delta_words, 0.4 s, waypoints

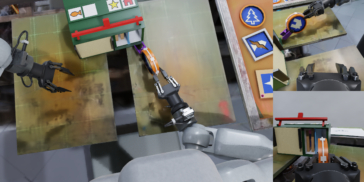R 76 1052 344, -44 17 88, 89 0 45, 27. L -239 993 275, 64 76 -8, -14 0 -99, 60. Camera 1153, 0 97 24, 100 0 0

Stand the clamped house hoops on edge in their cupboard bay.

R left 6 up 1 away 5 cw 1 close 27 L right 0 tipaway 0 open 1
